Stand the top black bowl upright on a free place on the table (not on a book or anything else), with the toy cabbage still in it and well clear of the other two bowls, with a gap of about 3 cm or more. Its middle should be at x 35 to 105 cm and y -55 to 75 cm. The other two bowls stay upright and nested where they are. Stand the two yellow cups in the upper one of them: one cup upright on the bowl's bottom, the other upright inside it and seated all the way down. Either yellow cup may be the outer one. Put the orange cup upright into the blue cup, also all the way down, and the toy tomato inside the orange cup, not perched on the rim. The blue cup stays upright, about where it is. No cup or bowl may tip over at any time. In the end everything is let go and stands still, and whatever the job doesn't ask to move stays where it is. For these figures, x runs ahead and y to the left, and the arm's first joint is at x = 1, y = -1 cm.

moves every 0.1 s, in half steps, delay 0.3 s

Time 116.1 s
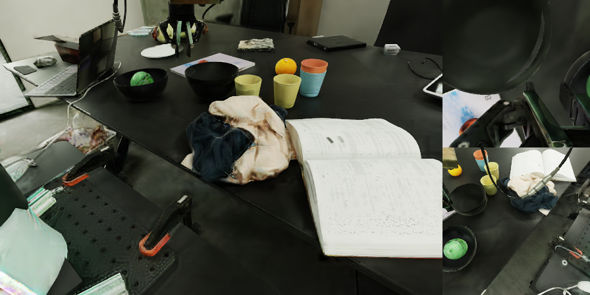C536 R474558456493600498409493460034e460439351

R618496380506498480500
R614500384506498480500
R588500406506498484500
R562500424504498488500
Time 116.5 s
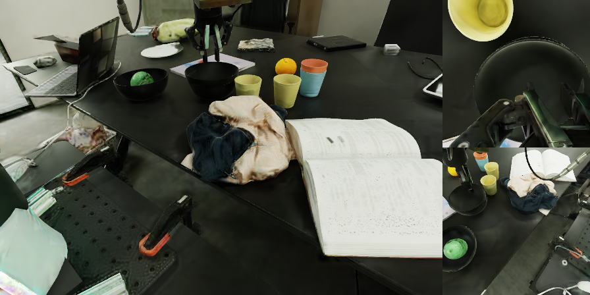C536 R497558441502600502408503460033e463432342

R528496450502498492500
R506492468
R496488480
R494488482
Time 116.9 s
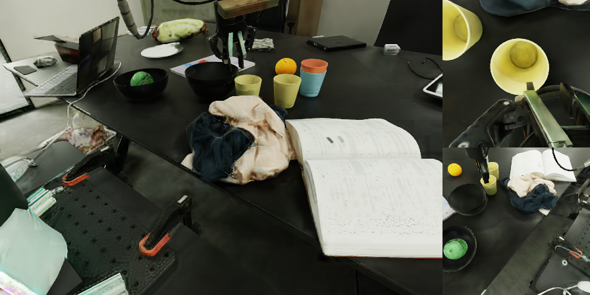C536 R512560429510599505409511460033e465429337

R494488484
R496490484
R496492488
R500496494
